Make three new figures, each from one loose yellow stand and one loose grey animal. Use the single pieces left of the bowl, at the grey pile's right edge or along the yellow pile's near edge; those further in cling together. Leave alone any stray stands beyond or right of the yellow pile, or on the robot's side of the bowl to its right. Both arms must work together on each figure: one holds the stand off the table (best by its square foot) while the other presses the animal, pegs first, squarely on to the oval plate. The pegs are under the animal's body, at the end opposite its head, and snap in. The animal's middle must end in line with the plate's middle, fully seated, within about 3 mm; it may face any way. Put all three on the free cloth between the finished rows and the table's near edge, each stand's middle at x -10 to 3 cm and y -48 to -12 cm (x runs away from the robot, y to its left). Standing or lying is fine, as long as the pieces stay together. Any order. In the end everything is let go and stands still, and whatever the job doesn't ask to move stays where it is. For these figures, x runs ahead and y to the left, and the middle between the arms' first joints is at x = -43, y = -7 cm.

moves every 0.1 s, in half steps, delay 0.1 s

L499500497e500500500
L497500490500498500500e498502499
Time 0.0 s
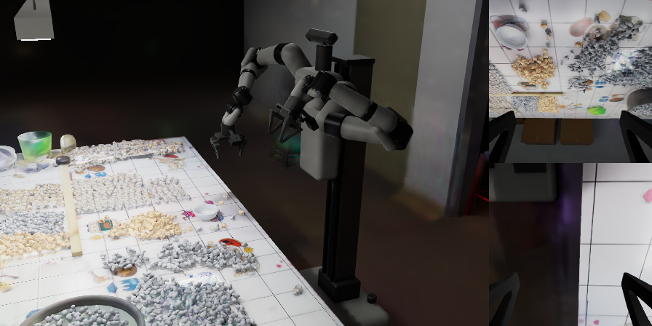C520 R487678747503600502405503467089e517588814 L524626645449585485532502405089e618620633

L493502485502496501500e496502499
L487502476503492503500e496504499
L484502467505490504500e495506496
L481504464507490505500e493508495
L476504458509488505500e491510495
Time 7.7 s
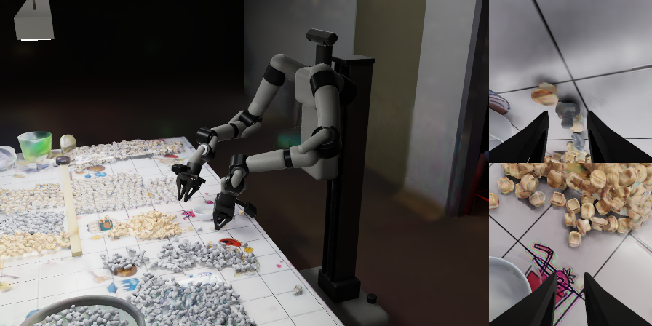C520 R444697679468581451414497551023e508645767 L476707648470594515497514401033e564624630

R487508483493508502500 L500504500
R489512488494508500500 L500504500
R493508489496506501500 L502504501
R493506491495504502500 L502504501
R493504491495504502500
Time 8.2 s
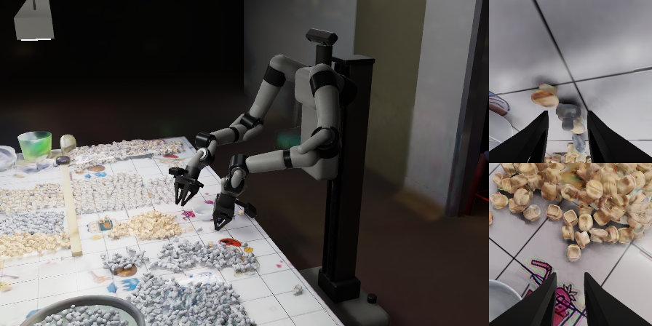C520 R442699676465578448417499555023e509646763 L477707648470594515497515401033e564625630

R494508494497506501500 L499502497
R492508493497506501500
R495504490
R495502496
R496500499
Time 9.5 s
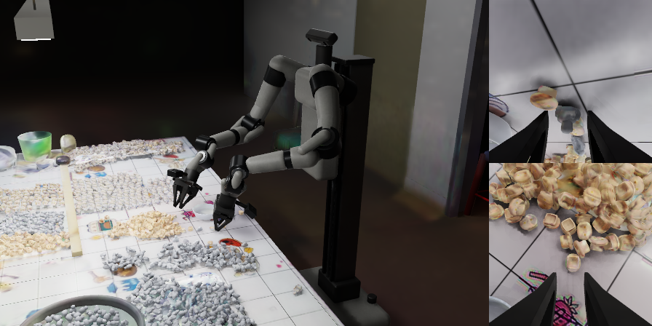C520 R441702674463578449419500558023e509646759 L476707648470594515497515401033e564625631

R488510485512500489500
R489502482511500493500
R494502485508498494500
R501506492504498495500
R499506497
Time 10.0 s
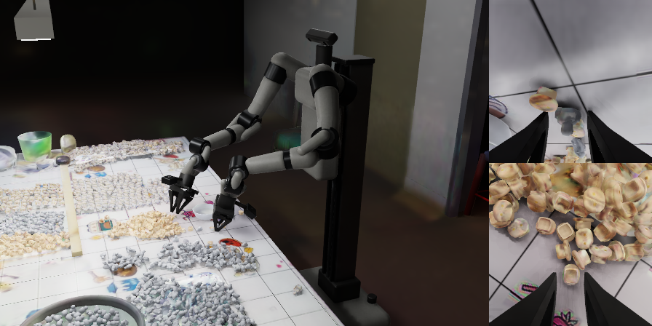C520 R438704671468584456419499558023e507641751 L476708648470594515497515401033e563625631

R499510497
R498508495
R497502490
R497500490
R498500493 L500500500500500500467
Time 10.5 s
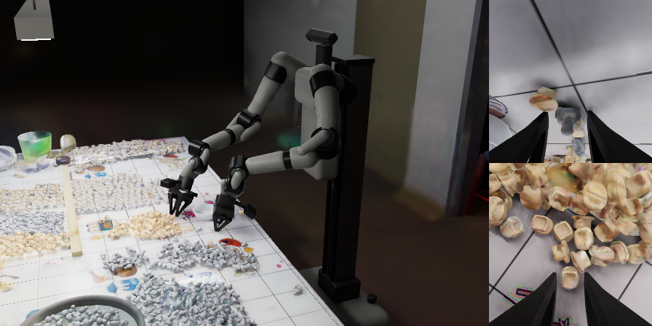C520 R438707671468584457419499559023e506640749 L476708648470594515497515401033e563625631

L500500500499500502467
L500500500500500500481
L503502499498500499481
L503500499498500499481
hold
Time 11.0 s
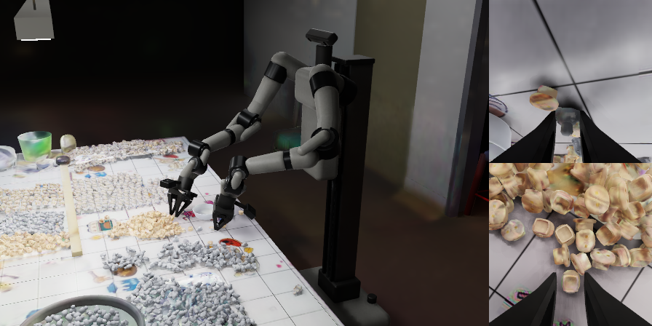C520 R438707670468584456419500558023e506640748 L476708649469594515498515401020e564625631

hold
hold
hold
hold
hold
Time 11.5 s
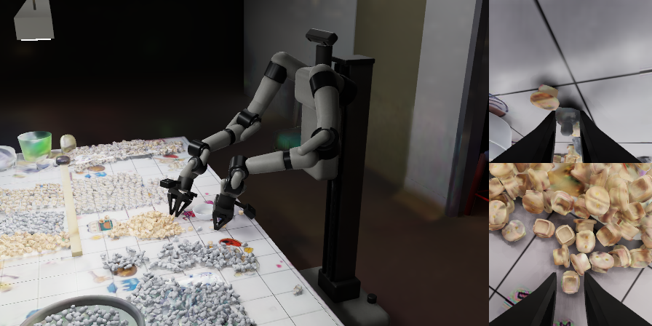C520 R438707670469584456419500558024e506640748 L476708649469594515497515401020e564625631

hold
hold
hold
hold
L501480498503500499490
L502460501504498499490
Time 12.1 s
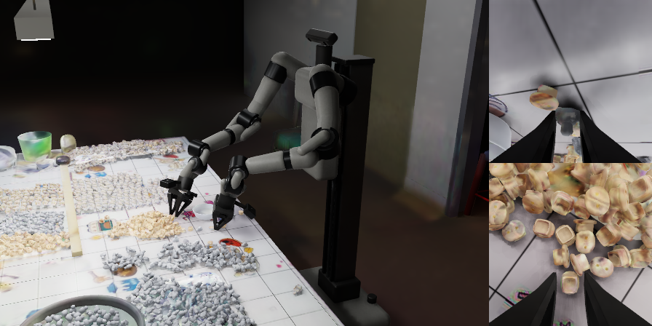C520 R438707670469584456419500558024e506640748 L476708649469594515497515401020e564625631

L499452497516490497490
L496452492527482497490
L500464494532480494490
L506476496532480492490
L504478501534480495490
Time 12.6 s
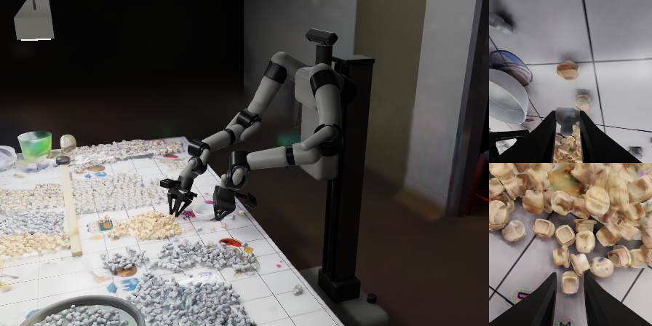C520 R438707670469584456419500558024e506640748 L477699649471591529509533406020e565622629

L503476503535480495490
L506482502536480493490
L508484501534480493490
L506484502534480493490
L504482501536480493490
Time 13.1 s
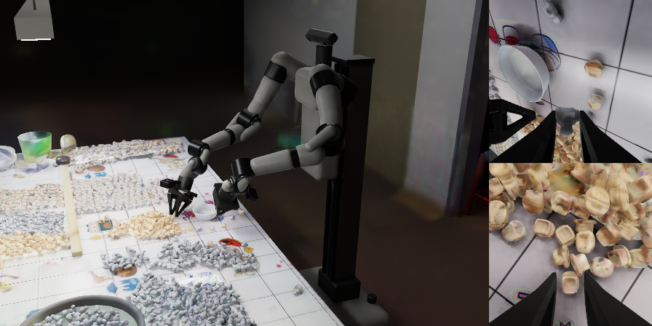C520 R438707670469584456419500558024e506640748 L478693650469580551528559425020e566622628

L504482501536480493490
L504482508536480493490
L502482505534480495490
L504484499534480495490
L506486500534480493490
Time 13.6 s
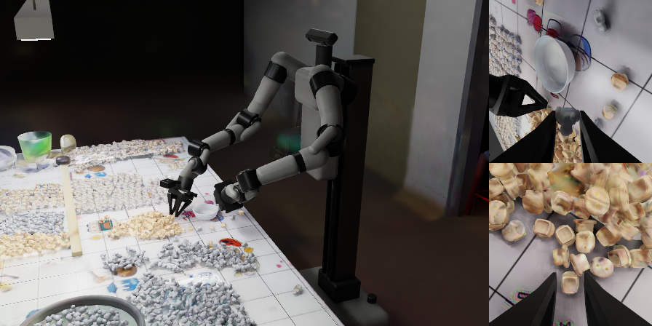C520 R438707670469584456419500558024e506640748 L479688651462564567543576451020e567622628

L508486503534480493490
L508486503534480493490
L508488501534480493490
L508490501534480493490
L508488503534480493490
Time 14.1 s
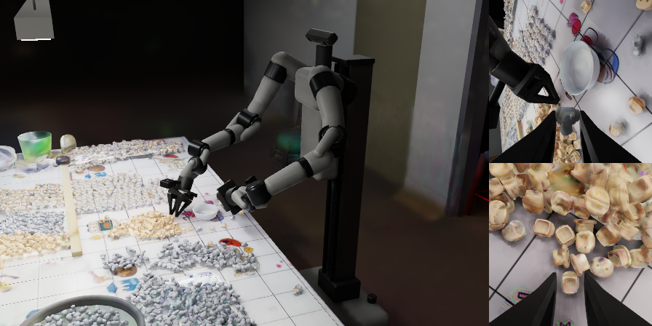C520 R438707670469584456419500558024e506640748 L480684653453544577553583484020e569623628

L506486502534480493490
L504488499532478492490
L503488499532478492490
L503490499534478493490
L500488500534478493490
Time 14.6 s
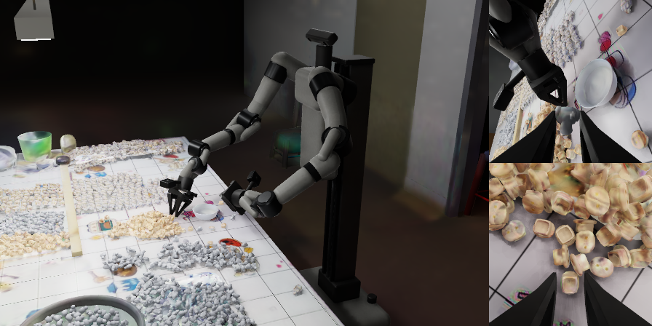C520 R438707670469584456419500558024e506640748 L481680655443524579559579518020e572623627

L501490503532478492490
L499490502530478493490
L497490501527480495490
L499494497521486495490
L498498499518488496490
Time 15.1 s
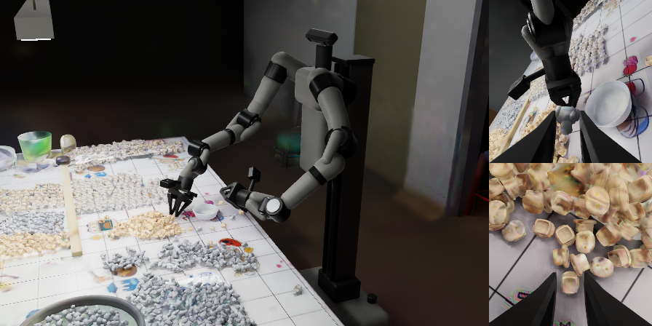C520 R438707670469584456419500558024e506640748 L482677657433508573558567546020e575624627

L496498501518486496490
L496498505518486496490
L495500502517488495490
R500500500500500500476 L495502496508492496490
R500500500500500500476 L498502495
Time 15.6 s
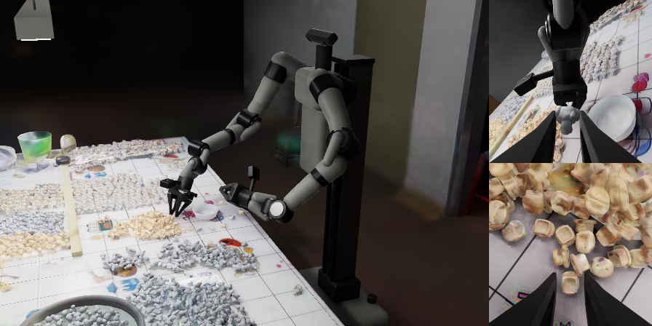C520 R438707670469584456419500558012e506640748 L481676658427501569556559558020e576625628

R500500500500500500489 L499502496
R500500500500500500489 L499504496
R500500500500500500489 L498504495
L498502493
L499502496
hold
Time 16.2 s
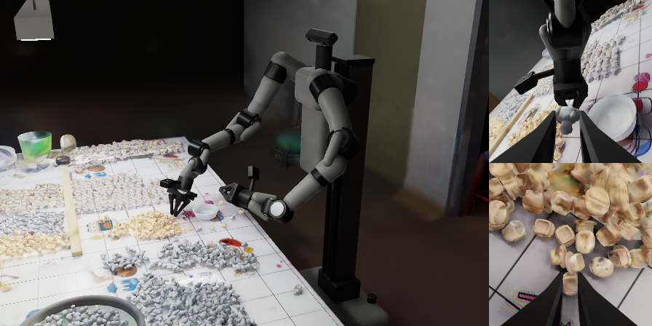C520 R438707670469584456419500558012e506640749 L481677658427501568556559559020e576625627

hold
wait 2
R502482501
R504464501
R511450498488498492490
R521450501477496486490
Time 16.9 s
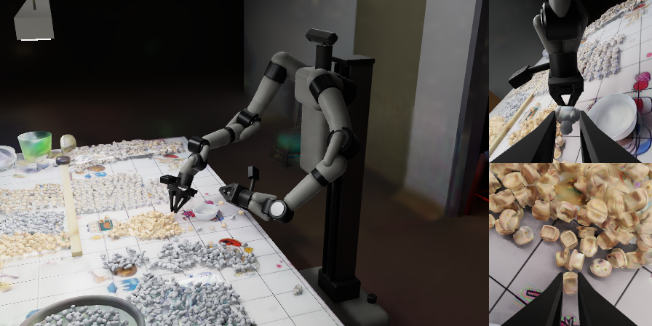C520 R439700668470583452418504557012e506641751 L481677658427501568555559559020e576625627

R525460507472496482490
R530474510471498479490
R537482509471496479490
R540480506471496479490
R542478502471496479490
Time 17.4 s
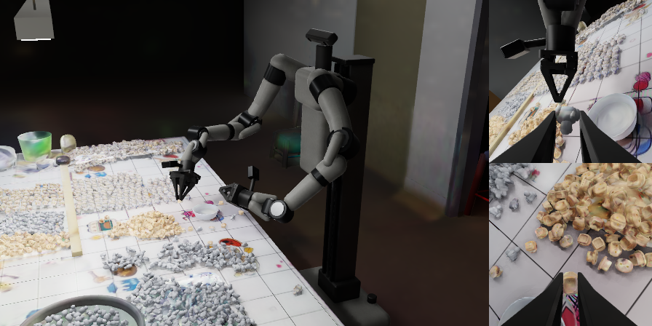C520 R446689668485570430419531549012e509646761 L481677658427501568555559559020e576625627

R542476502470496481490
R544478501470496481490
R544480501469496481490
R545478499469496481490
R545476499469496481490
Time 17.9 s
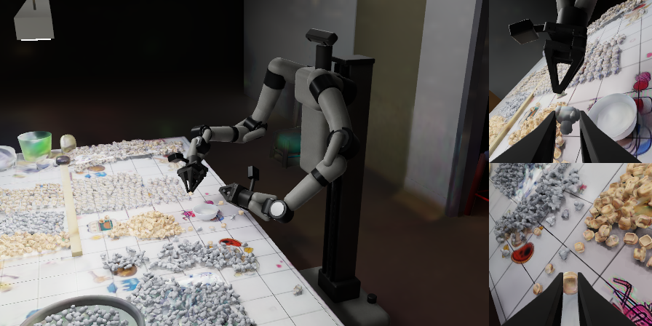C520 R456682668498550413425556534012e515652768 L481677658427501568555559559020e576625627

R546476497469496481490
R546476495469496481490
R546478495469496481490
R546478495468496483490
R528488497481498489490
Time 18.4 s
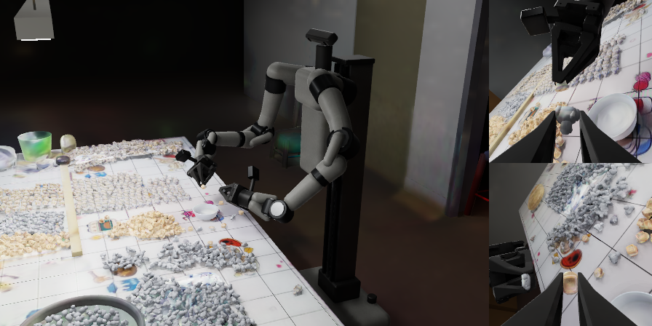C520 R467674666507523403434574513012e522659771 L481677658427501568555559559020e576625627

R524492498484498490490
R525488496482498490490
R525486494481498489490
R520494496486500491490
R515494494487500494490
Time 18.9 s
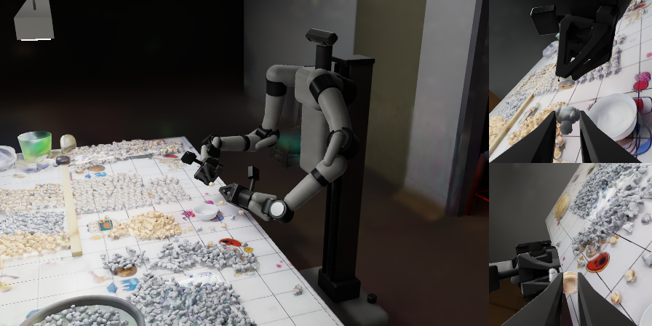C520 R472673666511510401441580502012e527662771 L481677658427501568555559559020e576625627

R513492494487498494490
R511492493489498494490
R511496493491500495490
R511498493490500492490
R511498493490500492490
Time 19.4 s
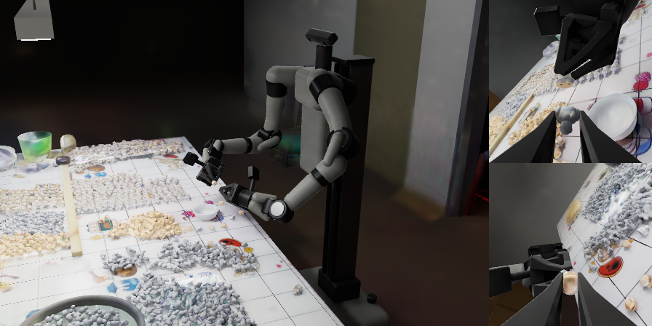C520 R474671665512501401444582495012e529663771 L481677658427501568555559559020e576625627

R511498493489500494490
R508496494493500495490
R508500496
R505500498
R505500498
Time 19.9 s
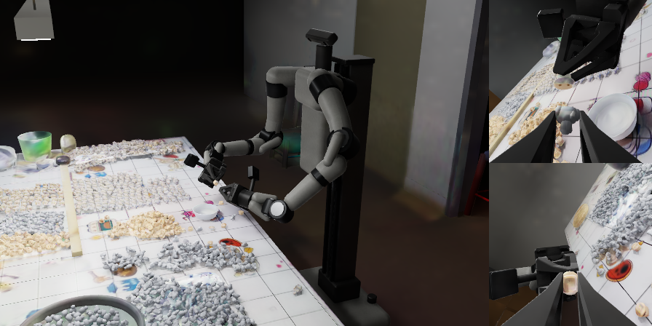C520 R475671664511497401446583491012e530664770 L481677658427501568555559559020e576625627

R505502498
R505500498
R505500498
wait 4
L497498503502498501490
L495496507504494501490
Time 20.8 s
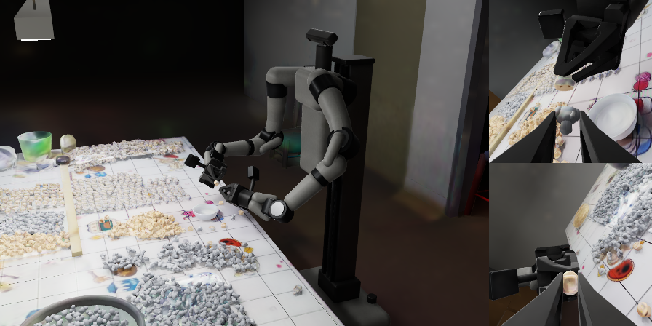C520 R476671664511497401446584491012e531664770 L480677657426501567555559560020e576625627

L499496510
L500500513504498501490
L499502508504496499490
L499502510
L499498515
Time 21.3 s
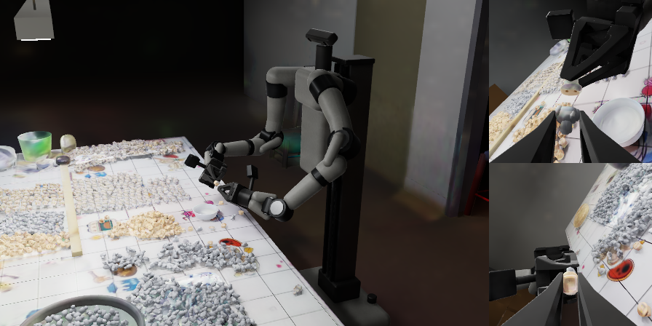C520 R476671664511497401446584491012e531664770 L479675659423498564552557564020e577625627

L496500511
L495498513
L494498511
L495496513
L493494514
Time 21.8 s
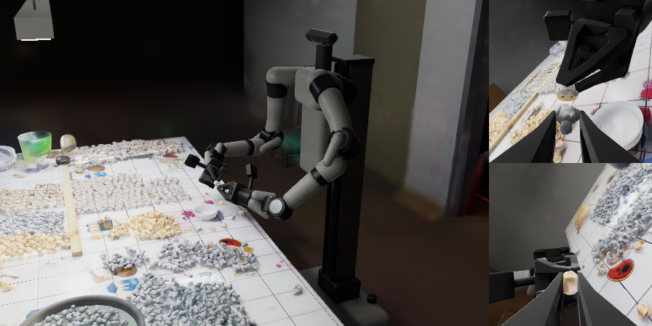C520 R476671664511497401446584491012e531664770 L479676660423499563552556564020e577625627

L492492516e506508502
L492494516e506510502
L493496514
L493498514
L492496516
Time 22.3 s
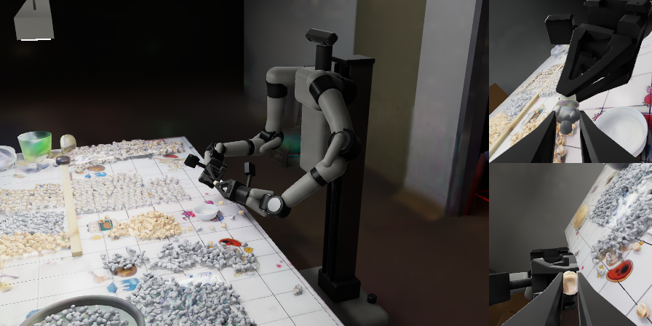C520 R475671664511497401446584492012e531664770 L477675662422498563551556565020e578626628

L492494516
R504500499 L500500500500500500490
R505500498 L500500500
R505500498
R505498498 L500500506
R505498498 L501500504500502500522
R504500499 L501500504500502500522
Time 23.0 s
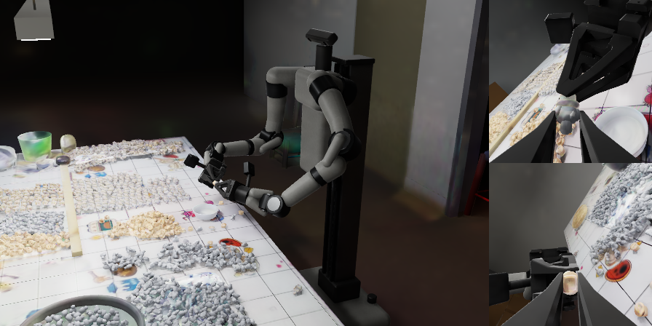C520 R475671664511497401446584492012e531664770 L477675662422499563551556565021e578626628

L501500504500502500519
R490502505
R490502505
R492502504
R495500502
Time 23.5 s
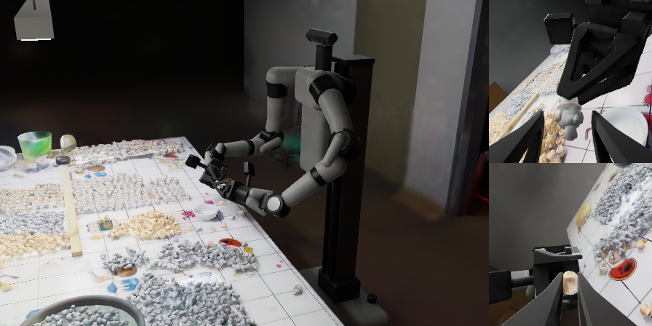C520 R477671663512496401447584490012e531664771 L477675662422499563551556565040e578625627

R490498511 L512504489494502498500
R485496520 L526510479491504497500
R482500534508498503490 L531516477479510493500
R485502543515494505490 L531520485469516487500
R484506552520494509490 L521518488465516486500
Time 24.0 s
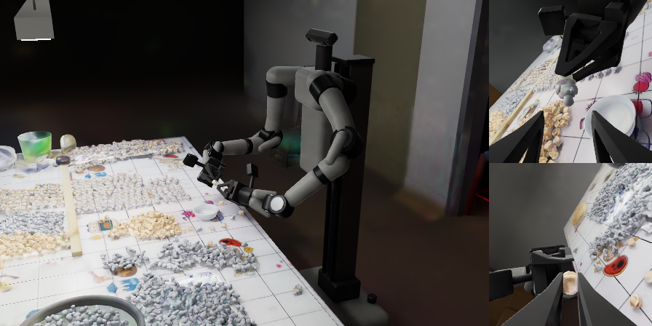C520 R473672669513501401446584494012e529662774 L482678660427510567558560555040e579622626

R485514556525492509490 L515514493464516488500
R489524562527492507490 L516518497464516488483
R487524563526494509490 L517520500464518488483
R488526564526494509490 L515520499464518488492
R490530564526494509490 L515520501464516488500
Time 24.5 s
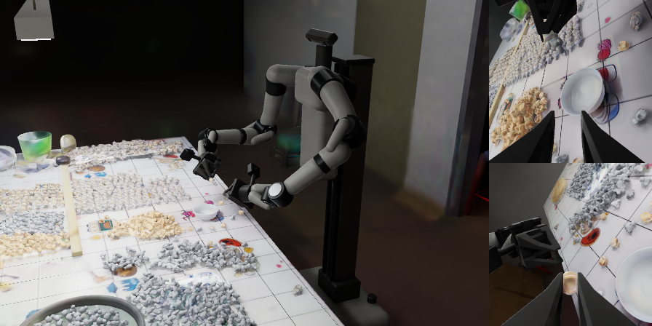C520 R471676683517521404441580507012e524657783 L485683660438536570571565528022e580614624

R491534569528494510490 L513520505464516488500
R494536568527492507490 L514522503464516488500
R494520540517494506490 L507510498479510493500
R494522540517496506490 L507510498479508493500
R499532552521494505490 L512522502472512488500
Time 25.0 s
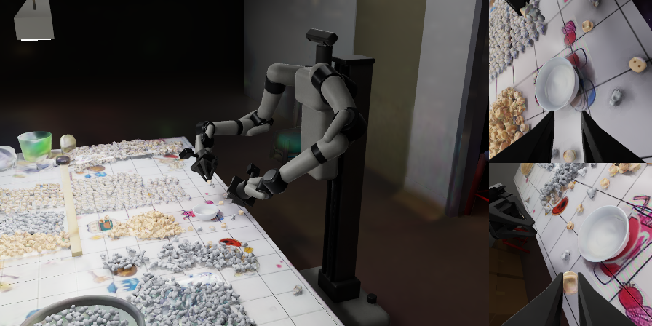C520 R468684697519542411435573520012e521650793 L488689661452561563579561502023e579608623

R499528544518494504490 L509512505479512493500
R498530544518496504490 L503512503479510495500
R499534544518494504490 L506520506474512491500
R499532544518494504490 L506514513479512493500
R494526536515496505490 L501512509483510494500
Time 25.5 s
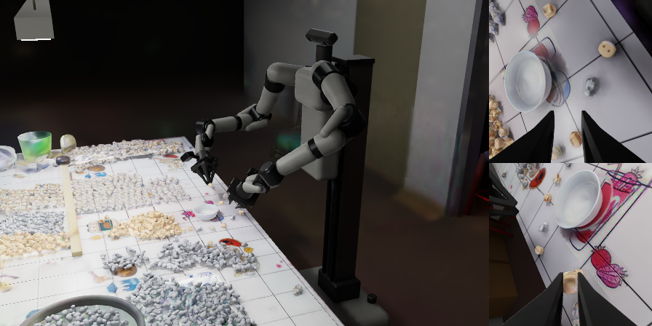C520 R468692709521556420431567529012e519646798 L491693663464576554583553482023e577605623

R497524527511496504490 L503516503481508493500
R500526525509496503490 L504514508483508494500
R497522522509498503490 L501508509487508495500
R495512513506498502490 L499504504490506499500
R497510508505498504490 L499508502488506498500
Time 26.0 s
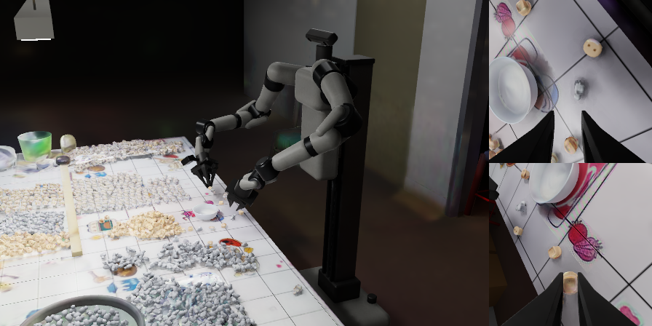C520 R468697714522563425429563532012e519643800 L491697664471584546584546471023e575605624

R498512506505498504490 L501512503489506496500
R499512504 L501510504489506496500
R497510503504498501490 L499508504491504497500
R496510505506498502490 L499508502491504497500
R499510504 L499508502490506499500
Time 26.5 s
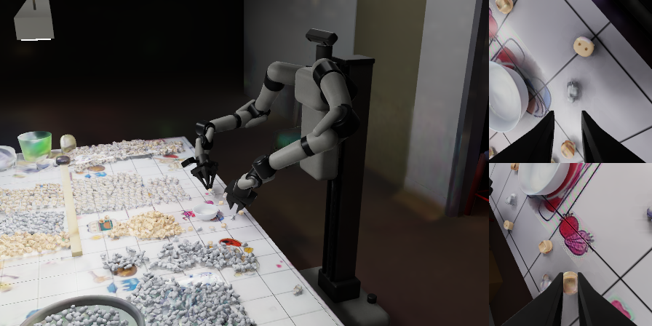C520 R468700716522566428428560534012e518642800 L492700665475588540584540464023e574606625

R499510504504500501490 L501508503490506499500
R499508502 L501504503494504498500
R499504502501500503522
R499504502501500503522
R499502502502500501518
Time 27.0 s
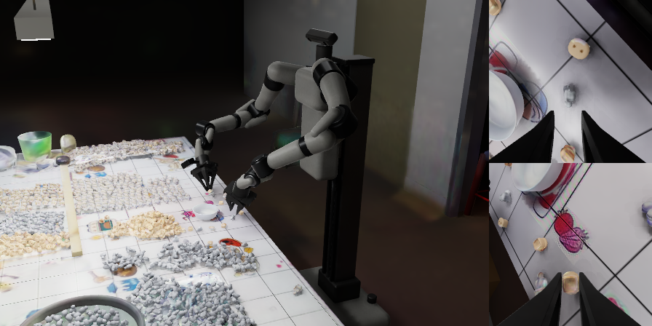C520 R467701716521567429428560535030e518642800 L492701665477590537584537460023e573606625

hold
hold
hold
hold
hold
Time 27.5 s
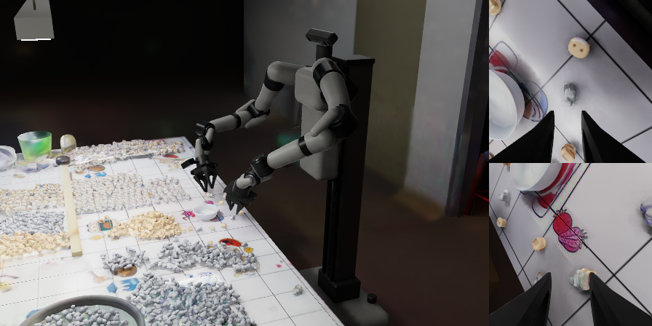C520 R467701716521568429428559535033e518642800 L492701665477590537584537460023e572606625

hold
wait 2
L499508504
L495516507
L496522511
L497524508
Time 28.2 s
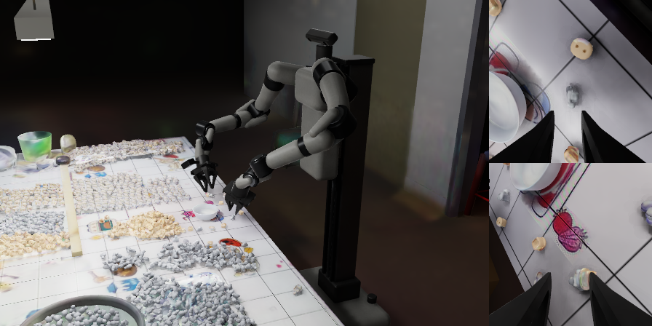C520 R467701716521568429428559535033e518642800 L491702666478590537583537459023e571607625

L498518506
L496512505
L496512505
L496514505
L499514504
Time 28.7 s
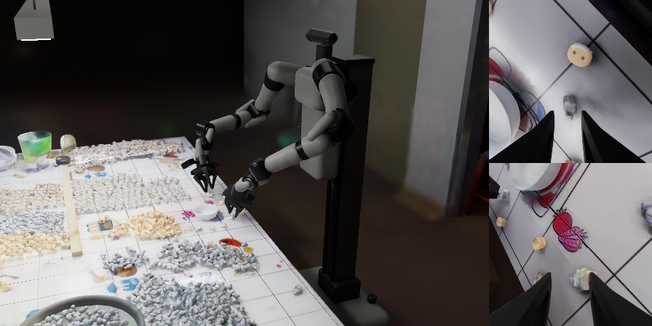C520 R467701716521568430428559535033e518642800 L491706667479591536583536459023e570610626

L497510503
L497510503
L497508501
L497504501
L496502499
